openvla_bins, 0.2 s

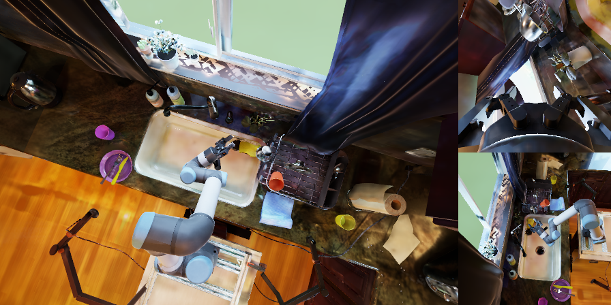R 15 -61 1129, 81 -55 -23, -9 -49 87, 85. Camera 1271, 0 -16 -99

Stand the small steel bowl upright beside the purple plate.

176 144 130 183 110 160 254
